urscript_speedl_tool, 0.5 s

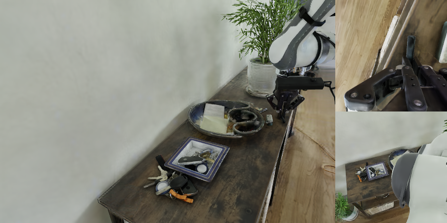R 412 414 720, 0 100 0, -98 0 21, 9. Camera 427, -4 45 89, 100 8 0

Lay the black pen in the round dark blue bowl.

speedl(in_tool([0.001, 0.015, -0.110, 0.00, 0.00, 0.00]), a=5)
rq_move(255)
